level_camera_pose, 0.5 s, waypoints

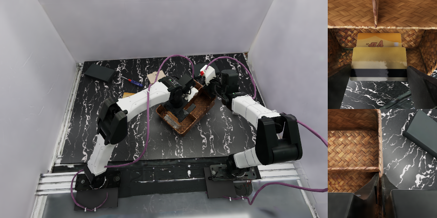R 201 722 560, -48 50 72, 69 -29 66, 5. L 46 760 428, 20 96 20, 69 0 -72, 85. Camera 868, -1 86 52, 100 1 0
R550681390452550572569471566005 L512690357520596520569500428085

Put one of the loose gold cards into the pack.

R550681390452550572569471566000 L513698359515598515569501427081
